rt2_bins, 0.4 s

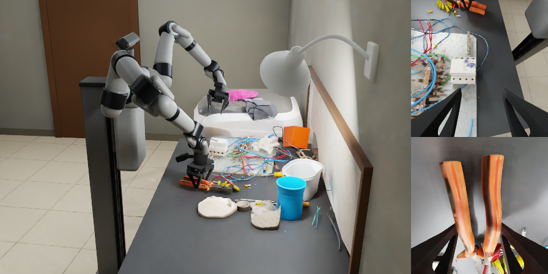R 300 -134 13, -2 2 -100, 43 90 1, 57. L 318 294 191, -17 -69 -70, -98 10 14, 59. Camera 504 -1747 803, -11 93 -34, 99 11 0

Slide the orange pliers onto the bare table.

0 107 149 129 128 127 88 207 128 128 128 128 128 128 85
